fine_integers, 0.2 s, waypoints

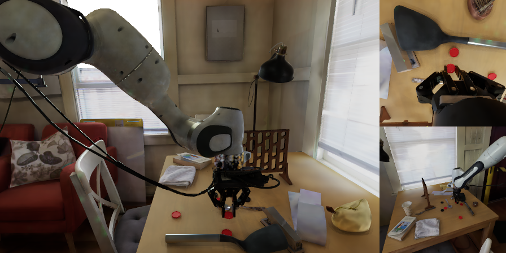R 666 -213 42, 1 -1 -100, -71 71 -1, 31. Camera 187 -515 458, 70 68 -22, 69 -72 -3
66610,-21289,4197,-12054,28986,-197,3062

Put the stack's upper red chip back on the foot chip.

62256,-23641,3352,-12083,29062,40,2012
